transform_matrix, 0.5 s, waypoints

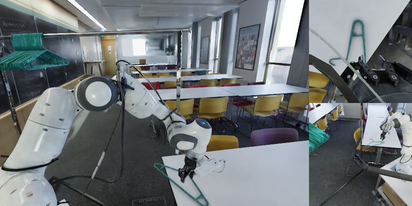R 596 -167 112, 4 21 -98, -96 27 2, 54. Camera -24 -522 734, 70 65 -29, 67 -74 -2
matrix: -0.269 -0.962 0.044 0.596 -0.938 0.272 0.212 -0.167 -0.216 0.016 -0.976 0.112; gripper: 0.054

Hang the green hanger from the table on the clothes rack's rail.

matrix: -0.169 -0.985 0.036 0.620 -0.952 0.173 0.251 -0.167 -0.254 0.008 -0.967 0.102; gripper: 0.050
